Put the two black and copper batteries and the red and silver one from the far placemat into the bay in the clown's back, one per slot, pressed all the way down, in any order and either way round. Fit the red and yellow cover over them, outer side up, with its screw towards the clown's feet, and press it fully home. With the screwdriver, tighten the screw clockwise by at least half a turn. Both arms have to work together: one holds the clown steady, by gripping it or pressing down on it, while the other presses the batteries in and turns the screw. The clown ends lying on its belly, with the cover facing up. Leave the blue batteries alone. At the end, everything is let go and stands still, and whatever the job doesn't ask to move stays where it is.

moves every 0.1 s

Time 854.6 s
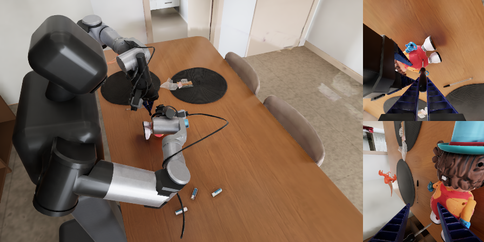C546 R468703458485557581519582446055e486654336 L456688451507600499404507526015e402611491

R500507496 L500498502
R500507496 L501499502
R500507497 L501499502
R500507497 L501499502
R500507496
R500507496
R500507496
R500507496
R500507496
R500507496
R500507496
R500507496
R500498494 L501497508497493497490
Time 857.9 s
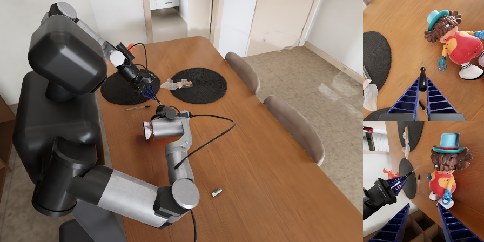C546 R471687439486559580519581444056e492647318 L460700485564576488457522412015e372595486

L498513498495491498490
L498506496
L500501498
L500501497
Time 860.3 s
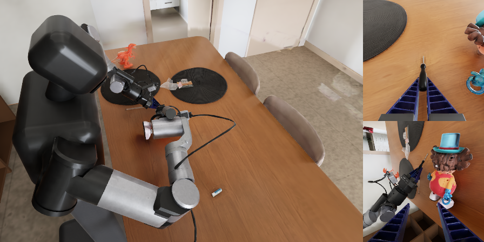C546 R471687439485558580519581444056e492646318 L466725495579561502502500400015e386619492

L494508501
L495507501
L496508501
L496510501
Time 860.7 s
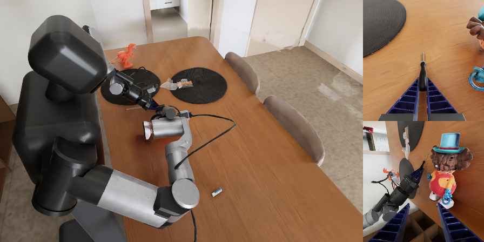C546 R471687439485558580519581444056e492646318 L465728494579561502502500400015e386621492

L496507502
L496506502
L497507502
L497505501
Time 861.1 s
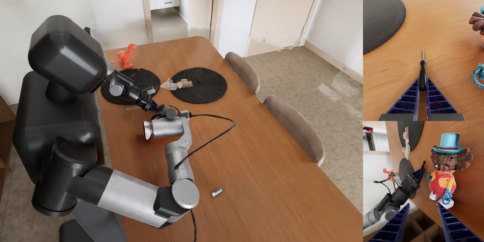C546 R471687439485558580519581444056e492646318 L465729495579561502502500400015e386622492

L497503501e495503500
L498502501
L498501502
L498501502
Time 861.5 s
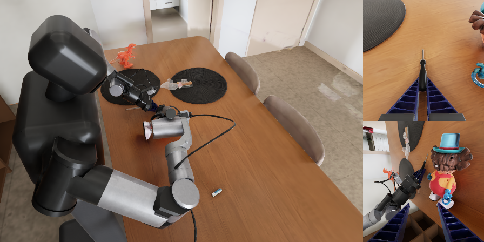C546 R471687439485558580519581444056e492646318 L464730494579561502503499400015e386623492

L498501502
L500500502
L500500502
hold
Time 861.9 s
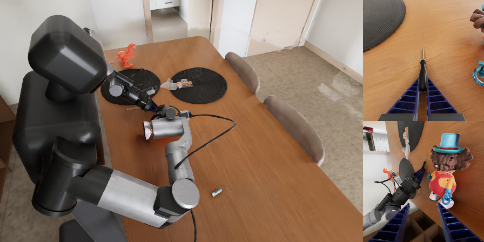C546 R471687439485558580519581444056e492646318 L464730495579562502503500400015e385623492

hold
hold
hold
L500500500500500500526
L500500500500500500526
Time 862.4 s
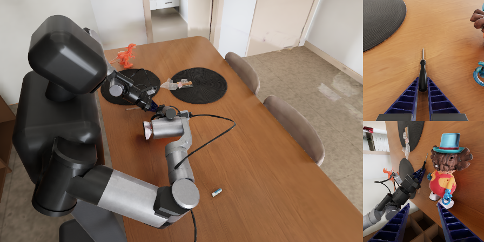C546 R471687439485558580519581444056e492646318 L464730495579562502503500400027e385623492

L500500500500500500520
hold
hold
hold
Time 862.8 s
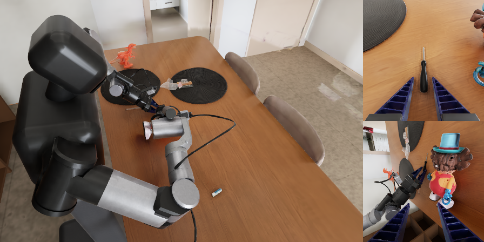C546 R471687439485558580519581444056e492646318 L464730495579562502503500400039e385621492

hold
L498490500
L496479500
L491467499
L486460497
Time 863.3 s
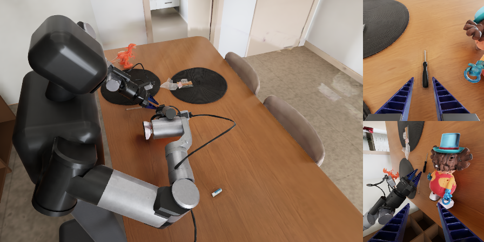C546 R471687439485558580519581444056e492646318 L460721496579562503503500400039e381614491

L481457497
L479456496
L488475496
L497493496
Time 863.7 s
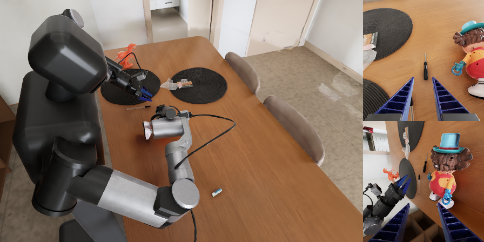C546 R471687439485558580519581444056e492646318 L454707495579562503503500400039e374601488

L501500496
L501500498
L501500498
L501500498
L501500498
hold
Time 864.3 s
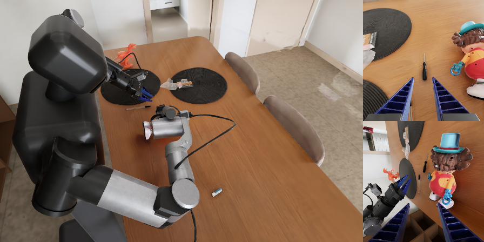C546 R471687439485558580519581444056e492646318 L454707495579562502503500400039e374601489

hold
hold
hold
hold
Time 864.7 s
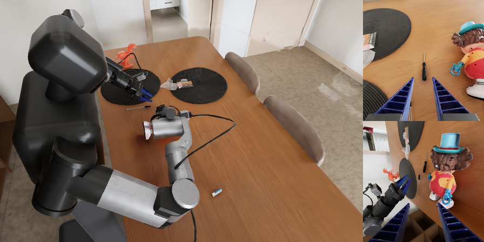C546 R471687439485558580519581444056e492646318 L454707495579562502503500400039e374601489

hold
hold
hold
hold
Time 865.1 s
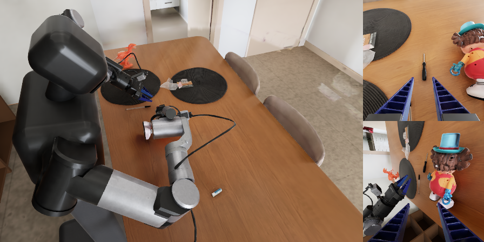C546 R471687439485558580519581444056e492646318 L454707495579562502503500400039e374601489

hold
hold
hold
hold
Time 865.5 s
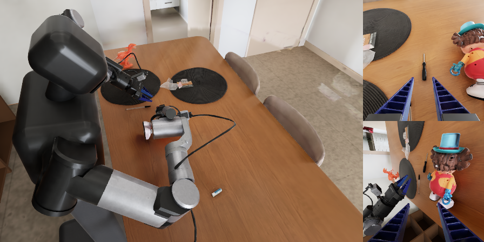C546 R471687439485558580519581444056e492646318 L454707495579562502503500400039e374601489

done
